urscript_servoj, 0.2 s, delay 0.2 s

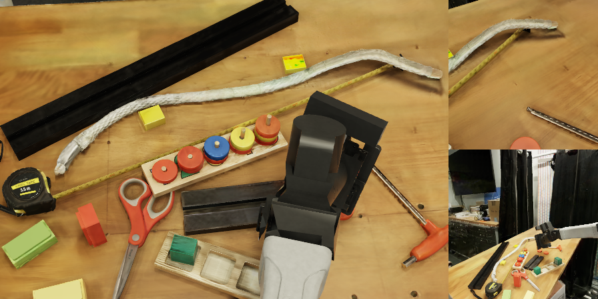R joints -8 122 103 -14 15 9, 579 -114 37, 77 -36 -53, -42 -91 0, 48. Camera 150 -1 777, 52 5 -85, 9 -100 0
servoj([-0.1335, 2.1266, 1.7979, -0.2485, 0.2549, 0.1617])
rq_move(90)

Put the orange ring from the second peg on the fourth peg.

servoj([-0.1422, 2.1869, 1.8589, -0.2464, 0.2571, 0.1631])
rq_move(87)
